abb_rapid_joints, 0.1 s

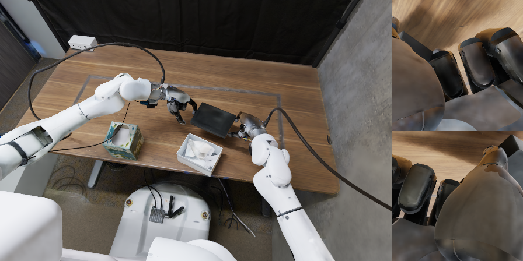R joints -82 -61 12 -128 -13 -26 13, 493 -297 126, 14 39 -91, -94 34 0, 58, tips -26 -134 242, -25 -204 243, -3 -143 149, 20 -139 146, 38 -146 136. L joints 16 28 54 -98 24 12 -41, 517 -100 126, -30 -35 -89, 90 -41 -14, 58, tips -26 129 243, -26 197 243, -4 148 150, 15 150 144, 34 154 132. Camera 31 -214 876, 50 8 -87, 16 -99 0
T_ROB_R: MoveAbsJ [-82.2,-60.6,11.9,-128.0,-13.2,-25.9,12.9], vmax, fine, tool0;
T_ROB_R: g_MoveTo 57.9;
T_ROB_R: Set_thumb [-25.7,-134.0,242.4];
T_ROB_R: Set_index [-24.9,-204.0,242.9];
T_ROB_R: Set_middle [-3.0,-143.1,148.9];
T_ROB_R: Set_ring [20.3,-139.5,146.1];
T_ROB_R: Set_little [37.8,-145.6,136.4];
T_ROB_L: MoveAbsJ [15.7,28.1,54.5,-98.1,24.3,11.9,-41.3], vmax, fine, tool0;
T_ROB_L: g_MoveTo 57.6;
T_ROB_L: Set_thumb [-25.9,128.8,243.0];
T_ROB_L: Set_index [-26.0,196.6,243.4];
T_ROB_L: Set_middle [-4.4,148.3,149.6];
T_ROB_L: Set_ring [14.9,149.9,143.9];
T_ROB_L: Set_little [33.6,153.8,132.3];

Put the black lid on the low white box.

T_ROB_R: MoveAbsJ [-81.4,-60.7,11.2,-127.9,-13.0,-25.0,12.9], vmax, fine, tool0;
T_ROB_R: g_MoveTo 59.6;
T_ROB_R: Set_thumb [-25.7,-134.1,242.4];
T_ROB_L: MoveAbsJ [15.3,27.4,54.9,-97.5,23.9,10.6,-41.4], vmax, fine, tool0;
T_ROB_L: g_MoveTo 60.3;
T_ROB_L: Set_thumb [-25.7,129.4,242.9];
T_ROB_L: Set_index [-26.0,196.4,243.3];
